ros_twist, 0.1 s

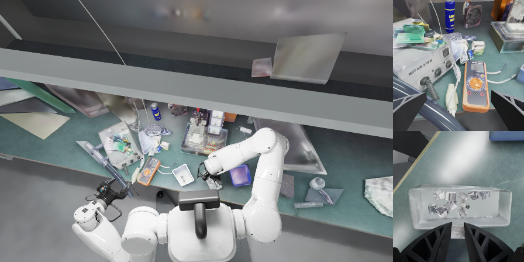R 290 -101 83, 0 0 -100, 90 43 0, 15. L 258 421 212, 76 -29 -58, -35 -94 1, 90. Camera -42 0 1273, 49 -1 -87, -6 -100 -2

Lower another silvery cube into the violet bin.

right_twist: {linear: {x: 0.025, y: 0.090, z: 0.028}, angular: {x: 0.00, y: -0.04, z: -0.08}}
right_gripper: {position: 0.000}
left_twist: {linear: {x: 0.000, y: 0.000, z: 0.000}, angular: {x: 0.00, y: 0.00, z: 0.00}}
left_gripper: {position: 0.090}
